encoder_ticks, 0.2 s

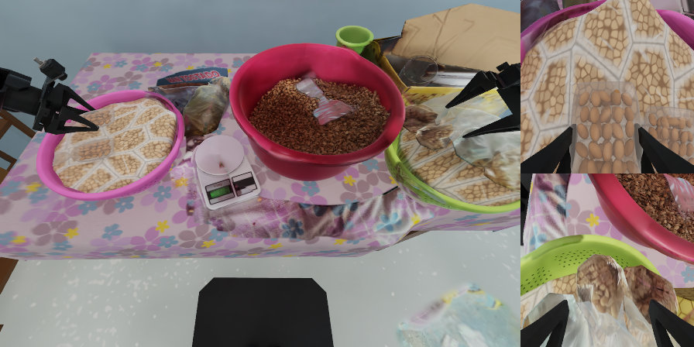R joints -68 64 61 -79 9 86 -25, 535 -389 220, 8 48 -87, 96 19 19, 70. L joints 56 -56 -50 45 32 -83 -11, 586 426 154, 23 -62 -75, -93 -37 1, 50. Torso joints 12. Base. Camera 219 24 529, 51 -1 -86, 0 -100 1
1276,2779,2739,1152,2153,3024,1759,70,2690,1412,1484,2561,2409,1099,1921,50,12,0,0,2048

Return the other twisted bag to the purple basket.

1271,2779,2748,1156,2158,3024,1754,71,2698,1432,1513,2528,2259,1079,2050,44,12,0,0,2048
